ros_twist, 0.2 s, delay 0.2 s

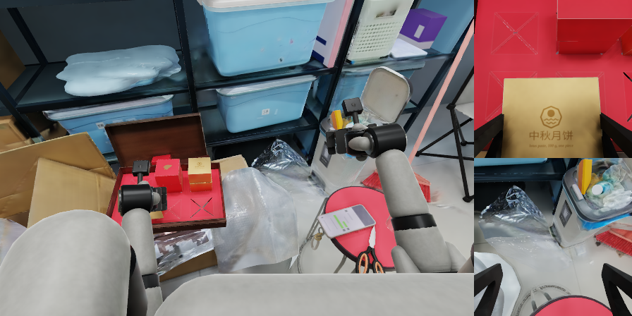R 603 -269 246, 76 -11 -64, 2 -98 19, 89. L 476 334 113, 56 15 -81, 14 -99 -9, 77. Base. Camera 64 58 720, 70 0 -72, 0 -100 -1

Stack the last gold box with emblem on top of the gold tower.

right_twist: {linear: {x: 0.000, y: 0.000, z: 0.000}, angular: {x: 0.00, y: 0.00, z: 0.00}}
right_gripper: {position: 0.089}
left_twist: {linear: {x: 0.086, y: -0.100, z: 0.084}, angular: {x: 0.00, y: -0.05, z: -0.01}}
left_gripper: {position: 0.075}
cmd_vel: {linear: {x: 0.000, y: 0.000}, angular: {z: 0.00}}
